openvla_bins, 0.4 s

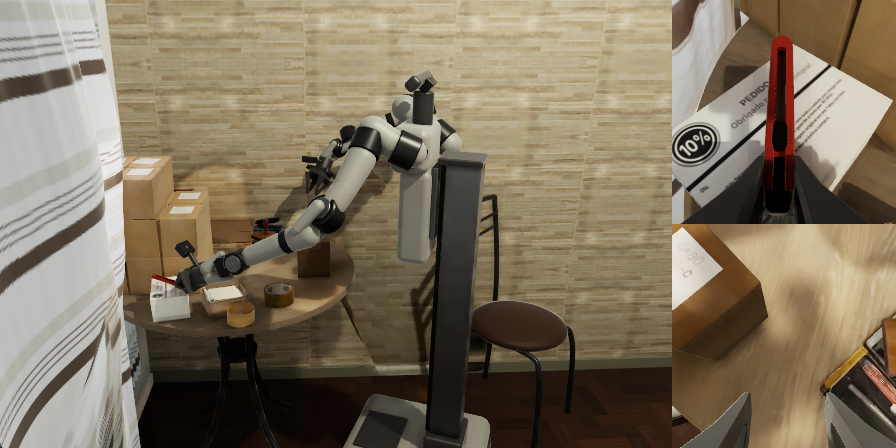R -87 -119 2231, -38 91 -18, -79 -22 58, 39. L -465 176 1796, -74 27 62, 55 -29 78, 16. Base. Camera 883, 0 -94 -34

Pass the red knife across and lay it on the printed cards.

128 128 128 128 128 128 114 128 131 129 128 128 128 0 128 128 128
